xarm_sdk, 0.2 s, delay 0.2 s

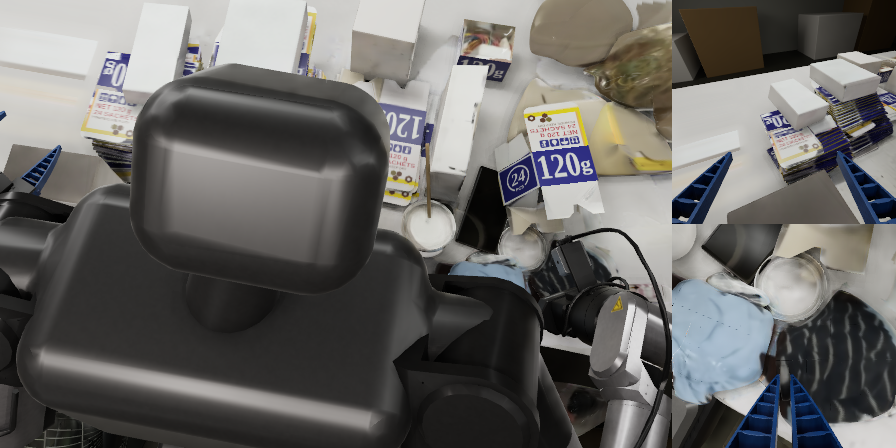R 171 -417 41, 30 17 -94, 48 -88 -1, 9. L 236 422 223, 90 -35 -28, -36 -93 -1, 101. Camera -73 -101 1063, 29 5 -95, 18 -98 0
right.set_servo_cartesian([171.1, -417.1, 41.4, -179.5, -19.9, 28.4])
right.set_gripper_position(78)
left.set_servo_cartesian([236.4, 421.8, 223.0, -178.2, -73.9, -23.0])
left.set_gripper_position(850)

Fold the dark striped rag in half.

right.set_servo_cartesian([203.2, -477.0, 79.7, -180.3, -20.0, 28.5])
right.set_gripper_position(0)
